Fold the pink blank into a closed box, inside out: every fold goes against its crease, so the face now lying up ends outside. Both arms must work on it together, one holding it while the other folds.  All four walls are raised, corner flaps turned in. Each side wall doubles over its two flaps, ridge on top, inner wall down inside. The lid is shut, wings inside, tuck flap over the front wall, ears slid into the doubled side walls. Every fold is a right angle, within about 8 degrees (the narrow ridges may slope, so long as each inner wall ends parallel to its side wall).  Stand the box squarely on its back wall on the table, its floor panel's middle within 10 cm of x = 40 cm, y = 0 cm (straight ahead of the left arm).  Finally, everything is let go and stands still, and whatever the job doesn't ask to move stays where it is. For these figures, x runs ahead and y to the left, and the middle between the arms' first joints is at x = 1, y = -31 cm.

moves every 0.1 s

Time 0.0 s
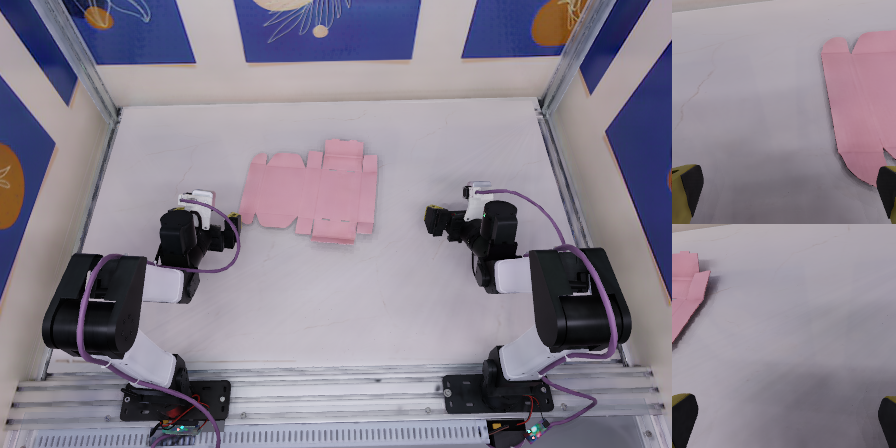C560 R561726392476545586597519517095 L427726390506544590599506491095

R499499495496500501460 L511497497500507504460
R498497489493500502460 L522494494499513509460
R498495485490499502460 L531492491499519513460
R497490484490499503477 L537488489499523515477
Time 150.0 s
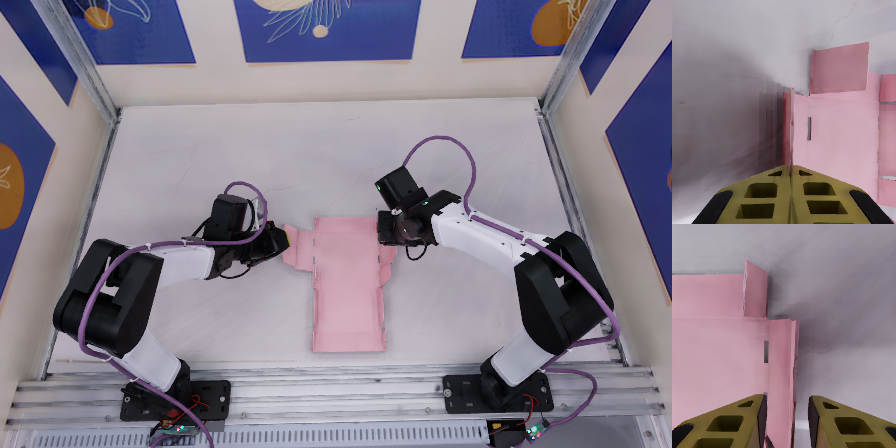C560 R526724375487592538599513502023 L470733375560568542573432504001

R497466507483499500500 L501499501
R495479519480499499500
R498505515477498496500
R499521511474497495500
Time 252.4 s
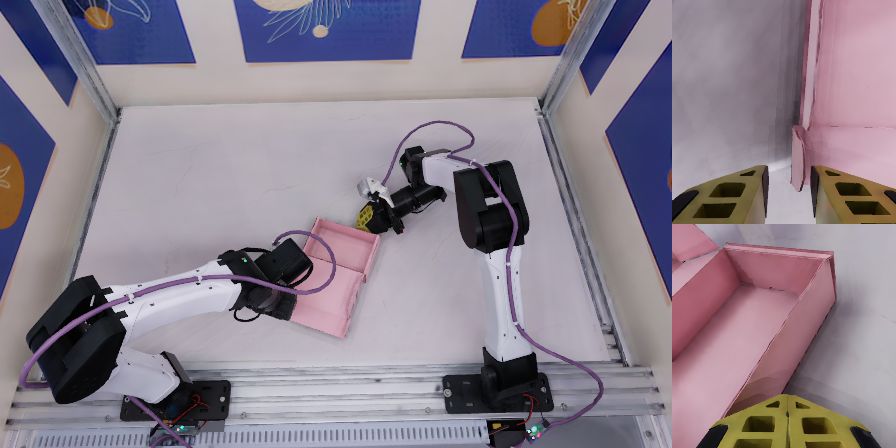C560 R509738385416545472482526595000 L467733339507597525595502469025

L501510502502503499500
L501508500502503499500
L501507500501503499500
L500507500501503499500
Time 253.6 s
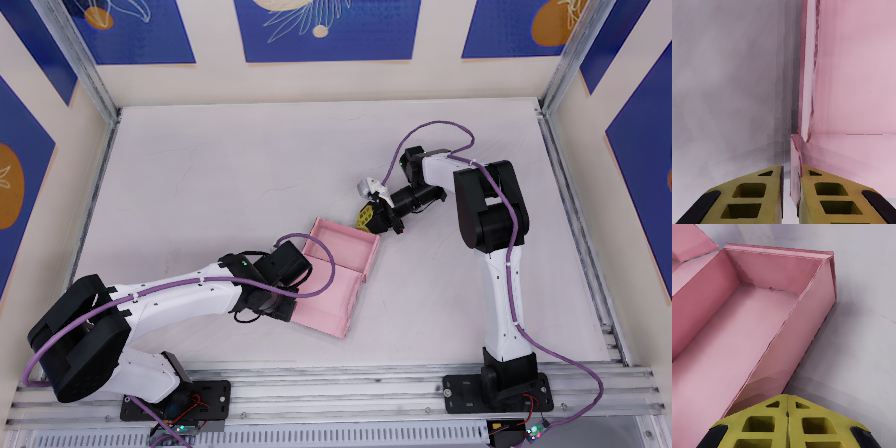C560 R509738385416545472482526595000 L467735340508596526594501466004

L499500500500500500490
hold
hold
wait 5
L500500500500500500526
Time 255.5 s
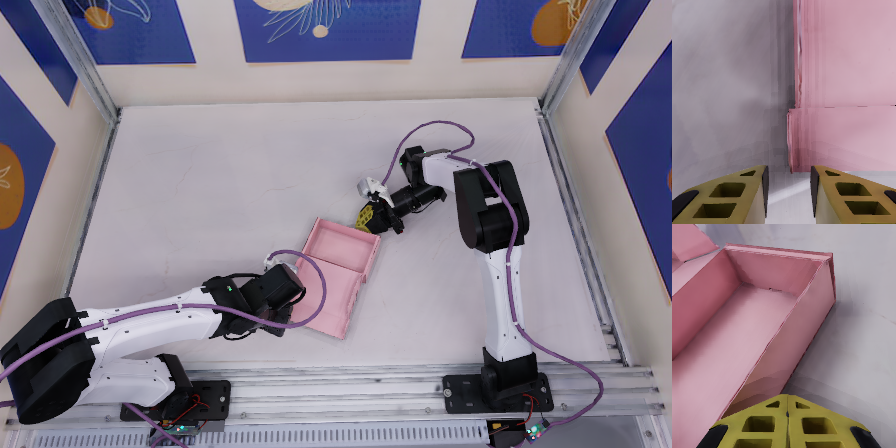C560 R509738385415545472482526595000 L466733336513590541592503462025

L503476512529495490500
L505475515530495490500
L507473518530494489500
L510475523531494488500
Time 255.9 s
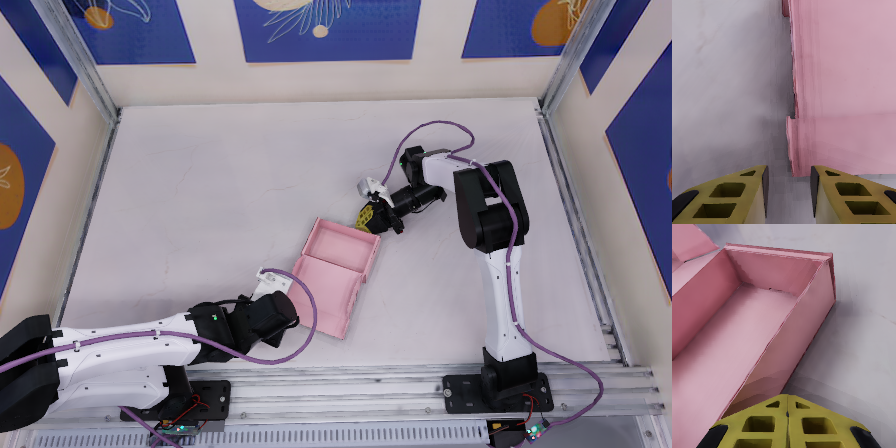C560 R509738385415545472482526595000 L466730336519577561592507462025

L511477526531494487500
L512480526530495487500
L514478524528496487500
L515478522525497488500
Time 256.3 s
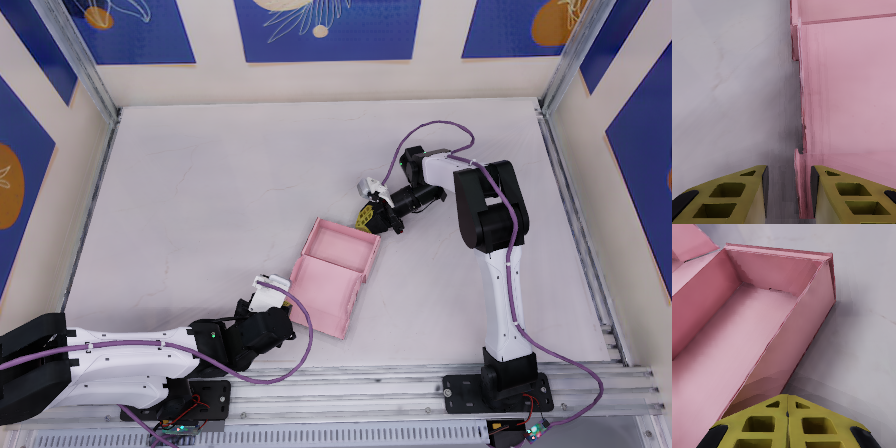C560 R509738385415545472482526595000 L467730341523560577593510465025

L515477520523497488500
L515477519523497488500
L515478517523498488500
L513477514519498488500
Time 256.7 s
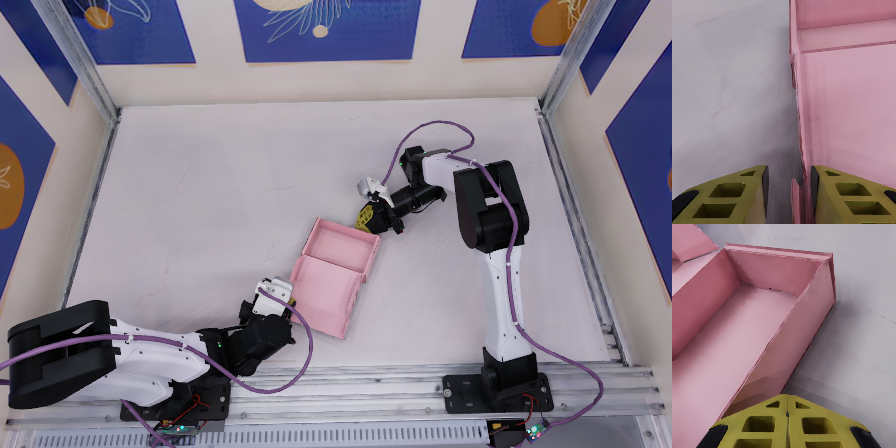C560 R509738385415545472482526595000 L469731344524547585593513466025

L512474512515498488500
L511472509511498488500
L508478507508497491500
L504485505506497494500
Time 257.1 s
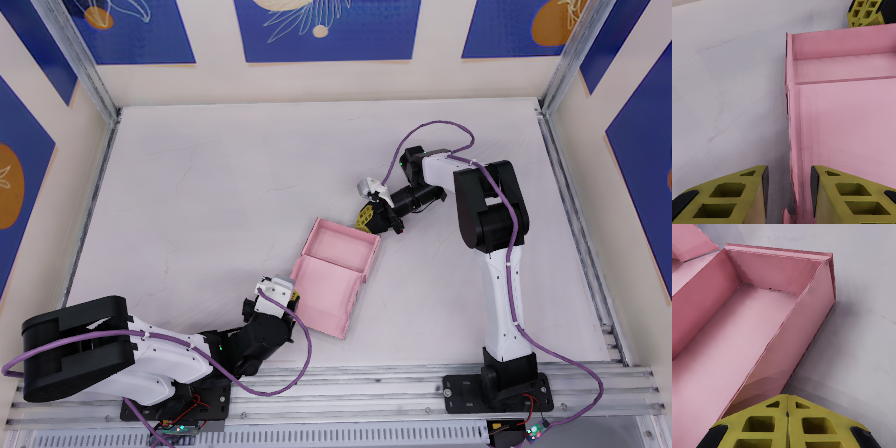C560 R509738385415545472482526595000 L471727346527538588594509467025

L502488504504497496500
L502491503503498497500
L502494501502499498500
L502495501
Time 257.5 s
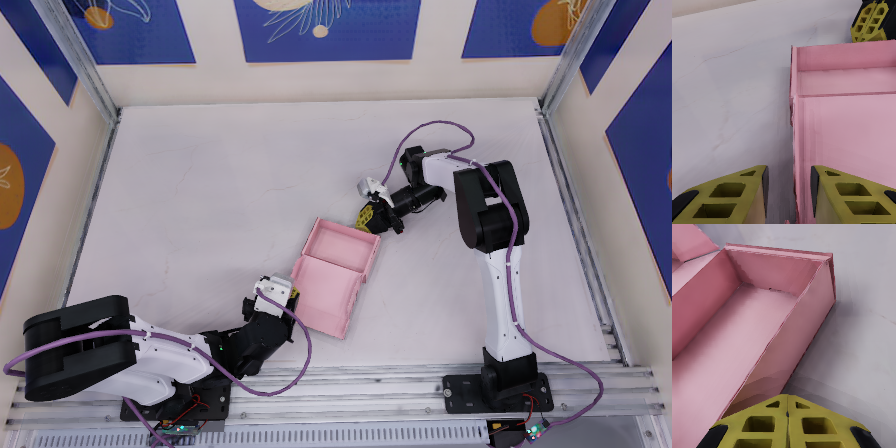C560 R509738385415545472482526595000 L471725347526535590595508469025

L502497500
hold
hold
hold
L504502508
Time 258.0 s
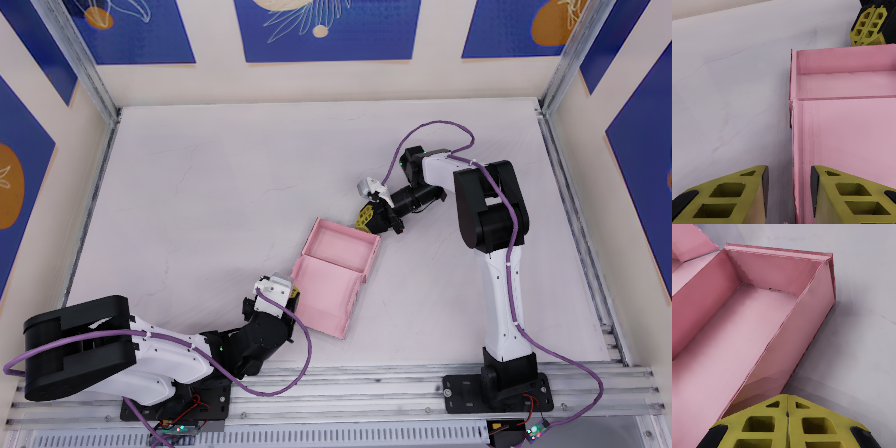C560 R509738385415545472482526595000 L471725347526534590595508469025

L506505514
L509506518
L510502514500502498500
L513498512501504495500
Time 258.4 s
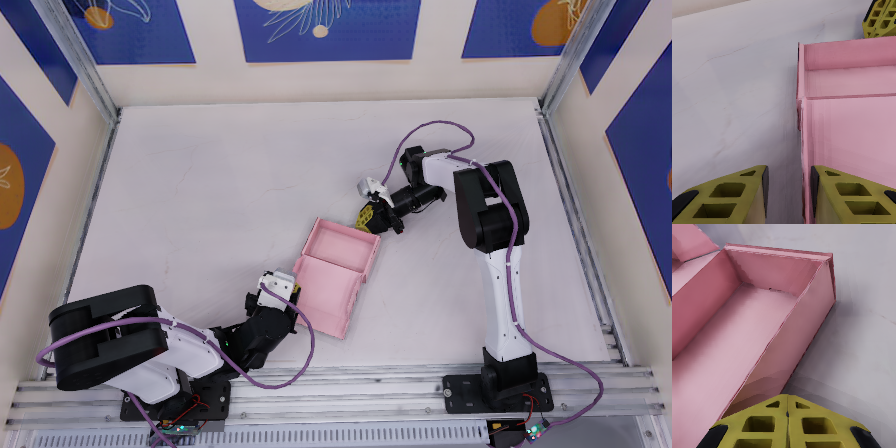C560 R509738385415545472482526595000 L471728351524535591595511471025

L513498510501504495500
L511500511500503497500
L511500511500503497500
L511499511500503497500
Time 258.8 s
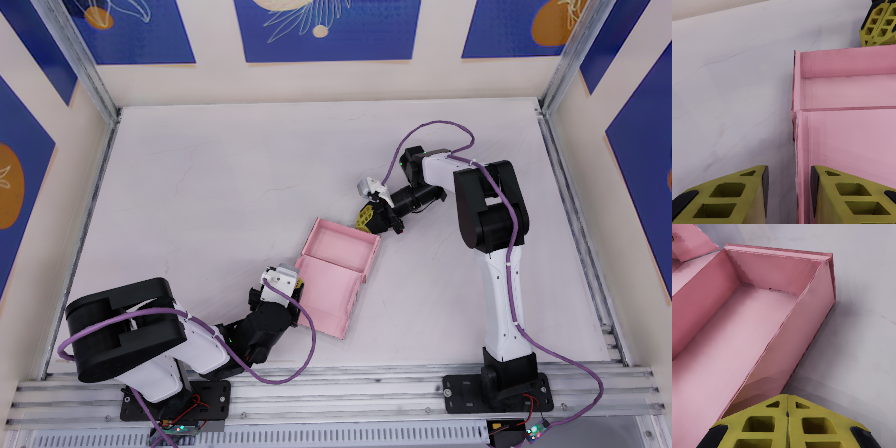C560 R509738385415545472482526595000 L473728353525533591595510470025

L510502511499503497500
L509502509499503498500
L509501507499503498500
L508500504499503498500
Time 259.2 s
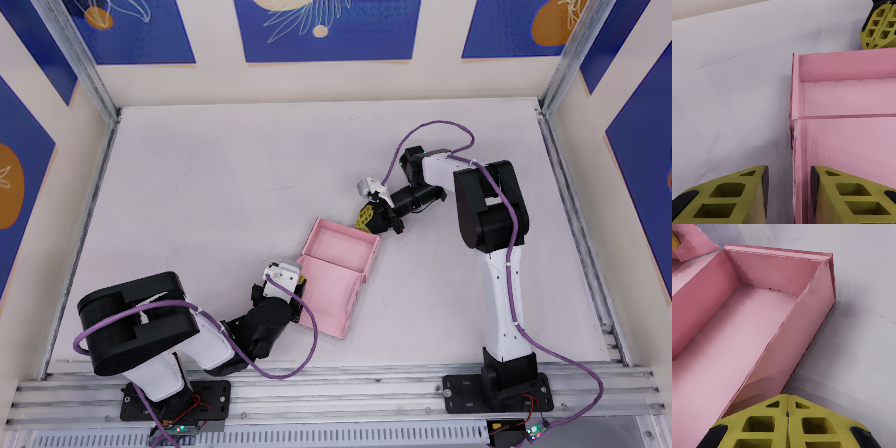C560 R509738385415545472482526595000 L474728355526533591595509470025

L506500503499503498500
L505501502
L504501502
L504501502
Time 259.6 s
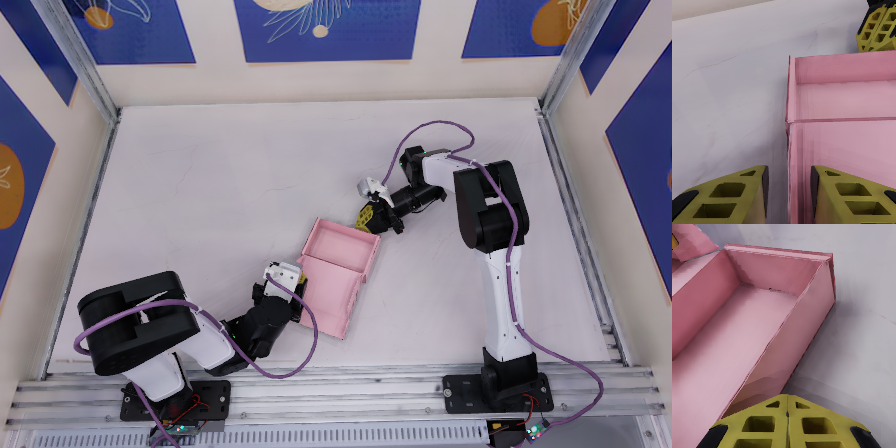C560 R509738385415545472482526595000 L474728356527533590595508469025

L503501502
L503501501
L502501500
hold
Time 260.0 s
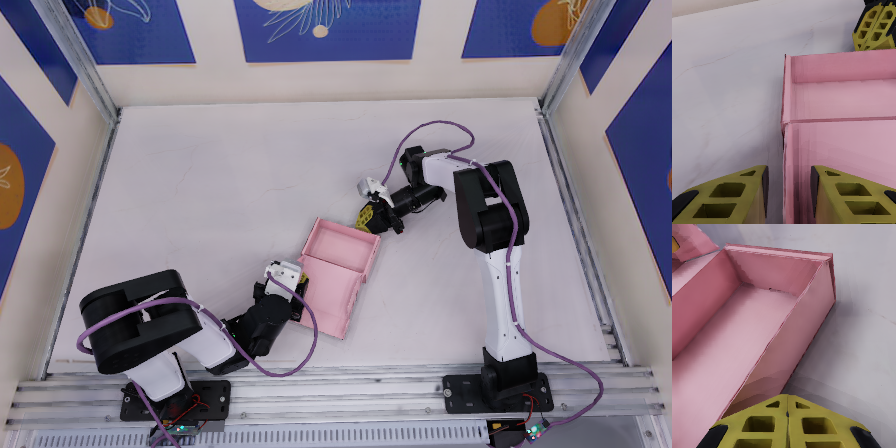C560 R509738385415545472482526595000 L475729356528534590594507467025

hold
hold
L500499501500499500474
L500499501500499500474
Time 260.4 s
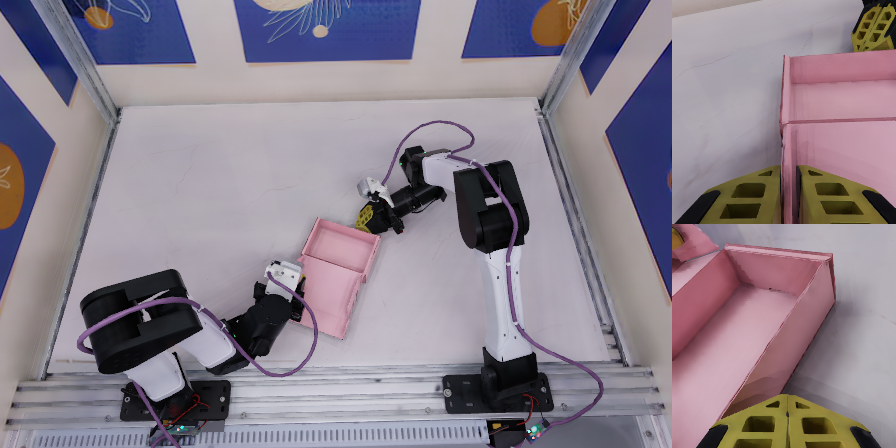C560 R509738385415545472482526595000 L476728356529534590594507467005

L499500500500499500490
L498501500
L498501500
L498501500
L498501499
L498501500
L498501500
L498501500
L498501500
L498501500
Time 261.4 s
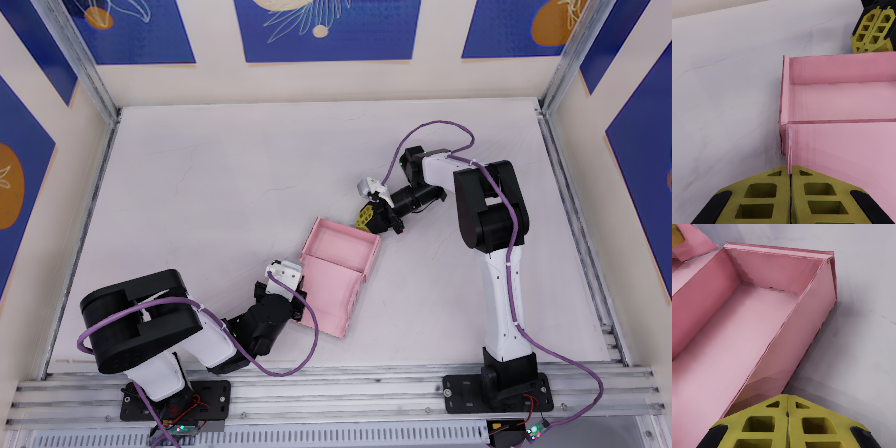C560 R509738385415545472482526595000 L476728356529533590594507467001

L498501499
hold
L500498500493500503499
L500494501486500505499
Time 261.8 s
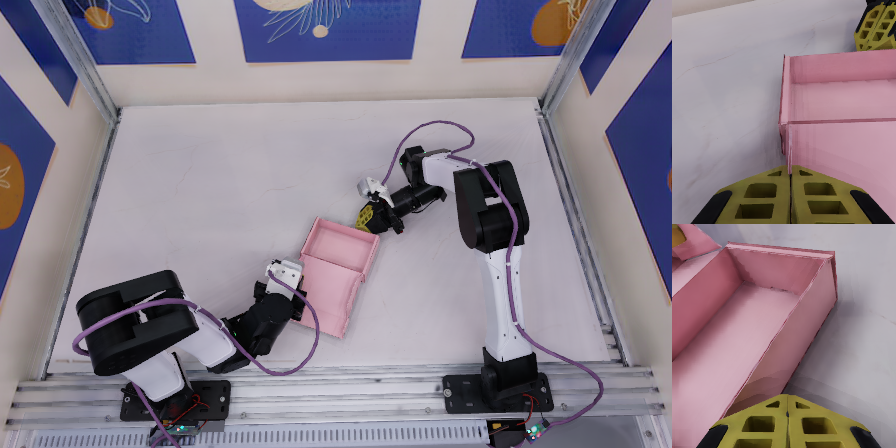C560 R509738385415545472482526595000 L475727357527535590595508468001

L501493501480501507499
L499499499475502510499
L497512496471503513499
L497516493468503514499
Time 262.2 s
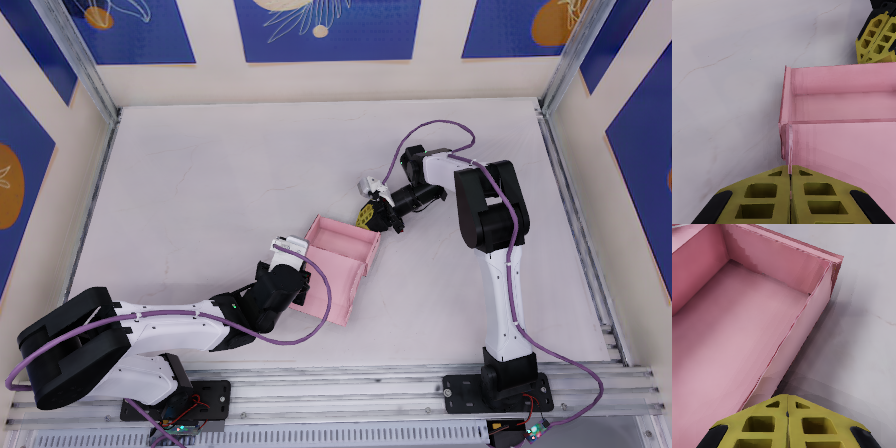C560 R509737385415545472482525595000 L477721360524551582594508468001

L497514493468502512499
R499501498 L497509494469501511499
R499501498 L497509494469501510499
R499501498 L497511494469501510499
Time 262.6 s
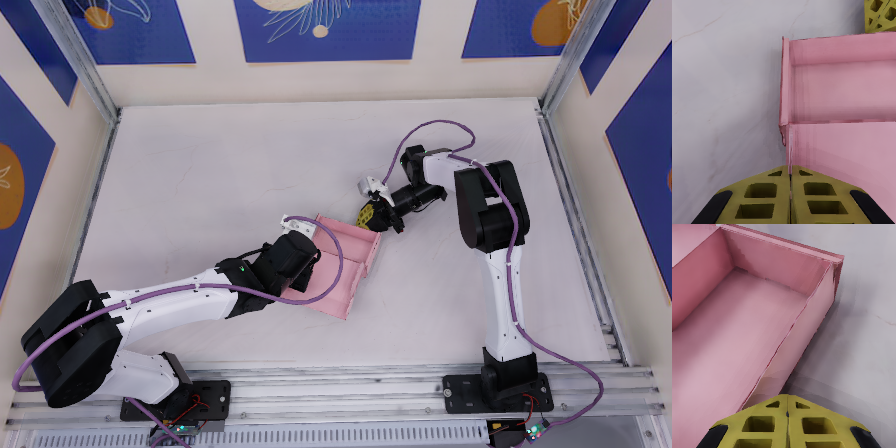C560 R509737385415545472482525595000 L477719361518573566593509465001

L498510494469501510499
R499501498 L498508495470501510499
L498507495471500509499
L498506496471500509499
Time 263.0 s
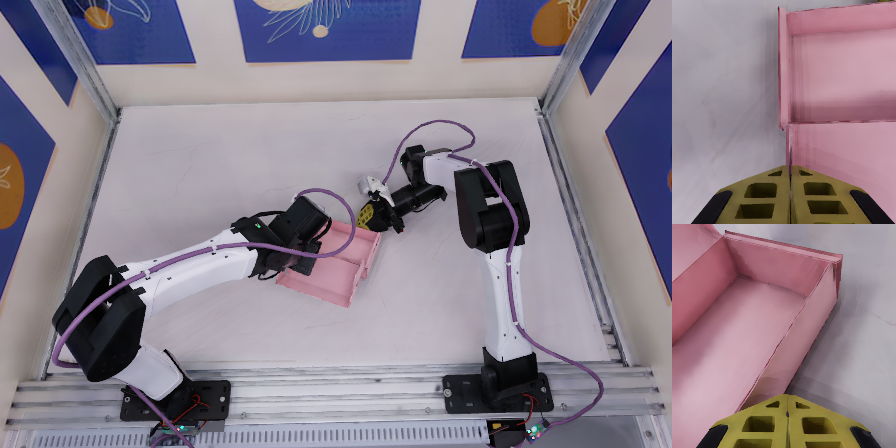C560 R509737385415545472482525595000 L478719363511587548593509463001

L498505497471501509499
L498505496471501510499
L498506495471502510499
L498506494471502510499
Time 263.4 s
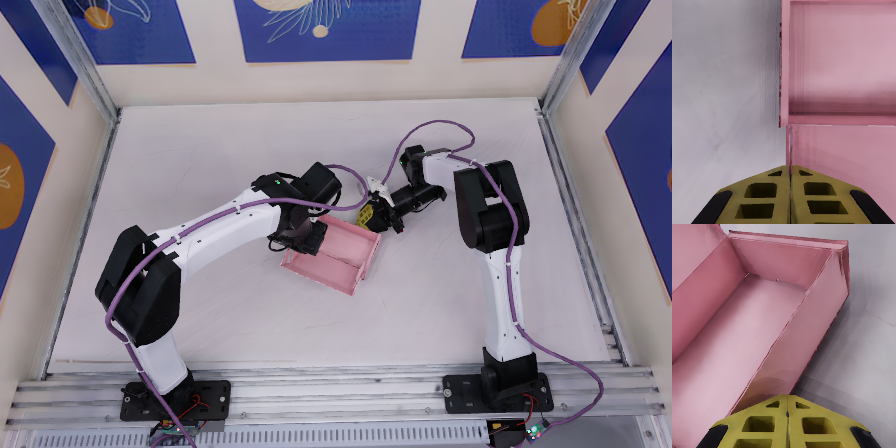C560 R509737385415545472482525595000 L479718367501597523592508462001

L497507491477502507499
L497507491478501506499
L498507491478501506499
L499507492478501506499
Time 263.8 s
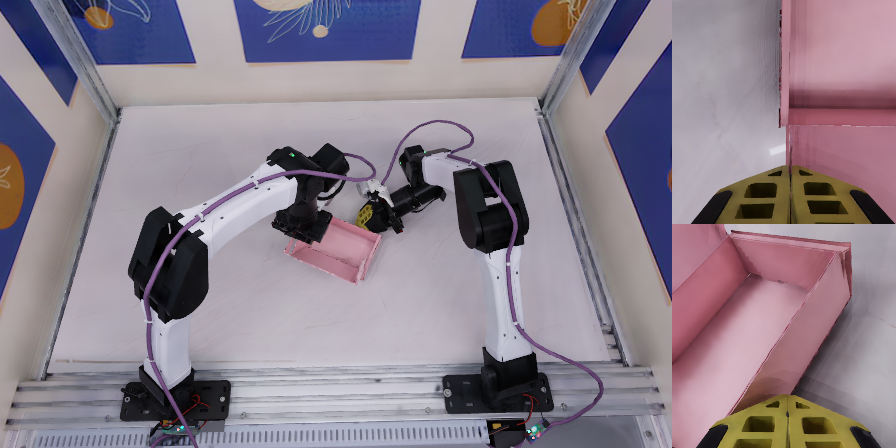C560 R508737385415545472482525595000 L480717369495600507592508461001

L498508492477501506499
L498508492476501506499
L498507492477501506499
L497508489482500504499
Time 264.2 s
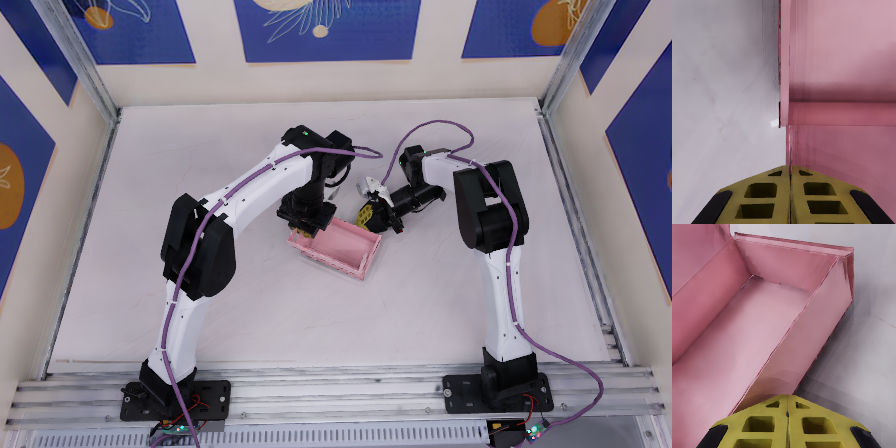C560 R508737385415545472482525595000 L481717371489599492591507459001

L497507487487500502499
L497507486490500501499
L496506487490500502499
L496507487490500502499
L496507487490500502499
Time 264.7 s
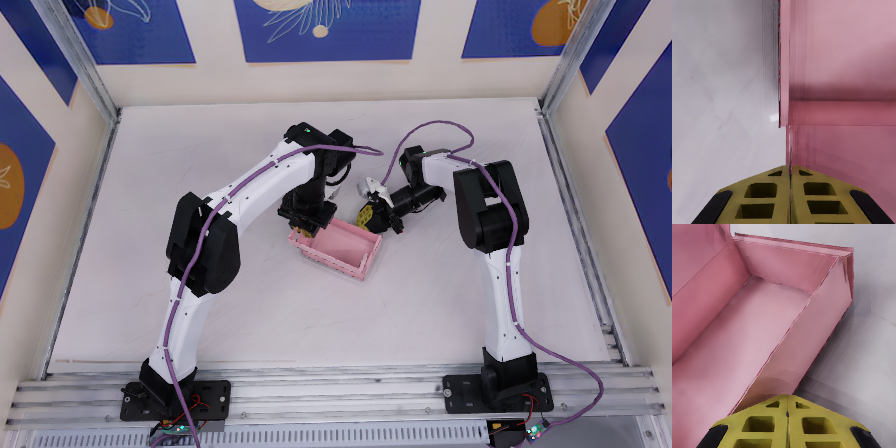C560 R508738385416545472482525595000 L481718371489599490591507459001

L496506487491500502499
L497503490494500501499
L498500494497500500499
L498499497
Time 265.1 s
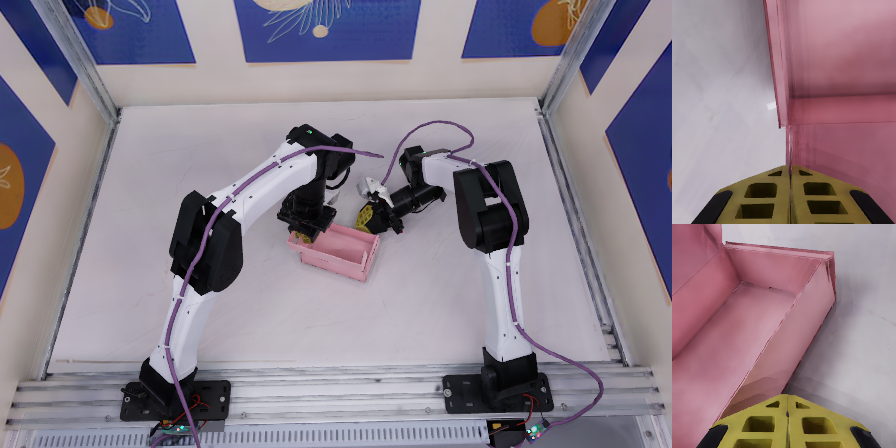C560 R508738385416545472482526595000 L480719368488598484591505459001

L499499498
hold
hold
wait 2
L499500499500500500525
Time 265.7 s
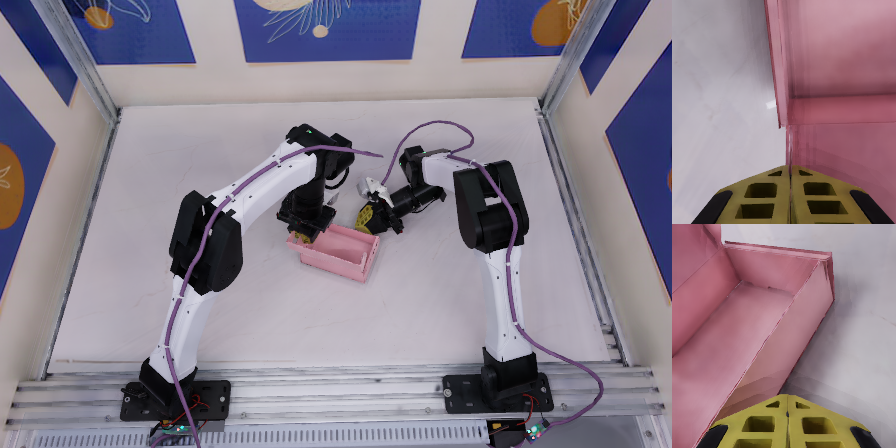C560 R508738385416545472482526595000 L480719368488598483591504459004

L499500499500500500525
L499500499500500500518
hold
L501498501
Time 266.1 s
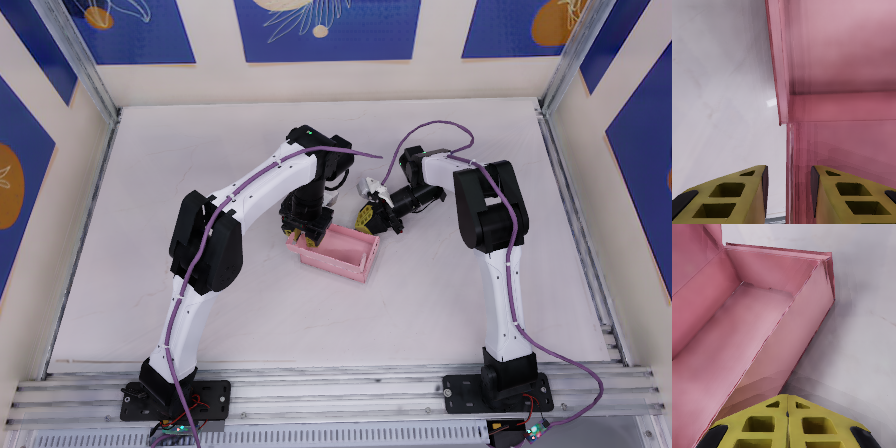C560 R508738385416545472482526595000 L480720368487598482591505459025

L501498501
L506490511506500498500
L510483521511500496500
L515476531516500494500
L517473537519500493500
L512481529515500496500
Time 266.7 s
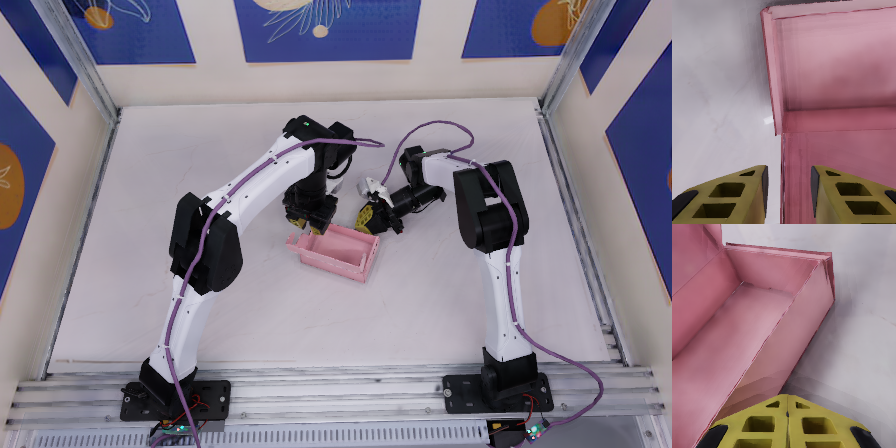C560 R508738385416545472482526595000 L483714373493599491591503459025

L507489522511500498500
L496495519508500499500
L488497520507500499500
L481497522507499499500
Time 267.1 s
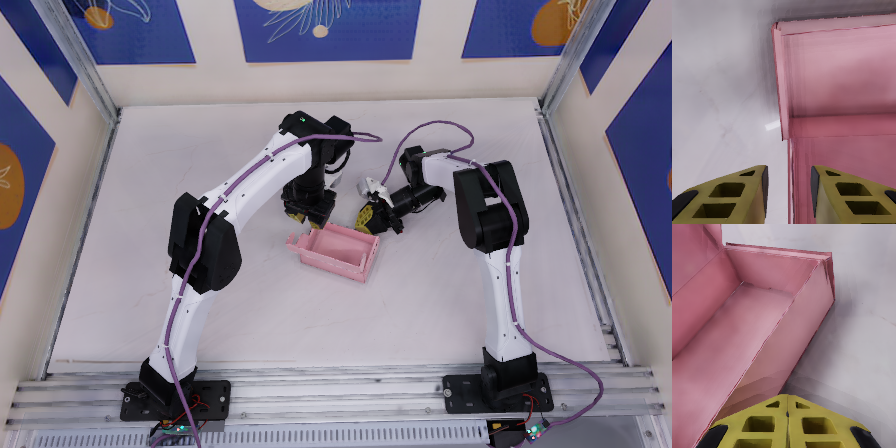C560 R508738385416545472482526595000 L483713375494600493591503459025

L477496523508500499500
L478492523509501499500
L480490523510502498500
L480490523513507496500
